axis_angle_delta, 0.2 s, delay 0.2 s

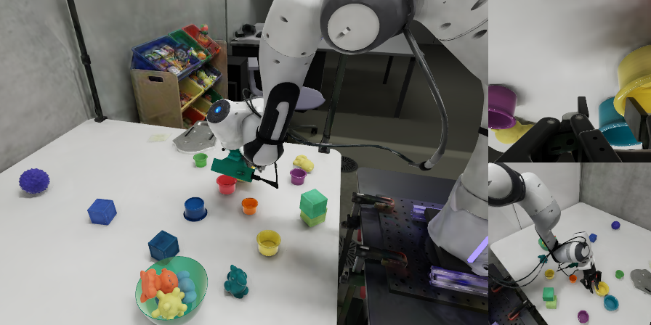R 527 -286 64, -18 -54 -82, 96 -27 -3, 39. Camera 349 561 659, 21 -81 -55, -97 -25 0

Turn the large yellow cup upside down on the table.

position: 0.7 -1.3 -2.1; rotation: -0.49 -0.75 0.44 1.8; gripper: 3.8
